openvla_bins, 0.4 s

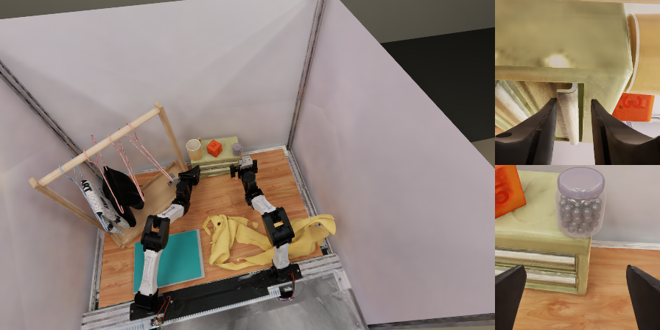R -34 -8 1350, -27 -78 56, 96 -22 14, 87. L -285 22 1431, 3 -80 60, 0 -60 -80, 28. Camera 1334, 0 -56 -83

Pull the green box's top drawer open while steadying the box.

128 128 128 128 128 128 254 128 128 128 128 128 128 78
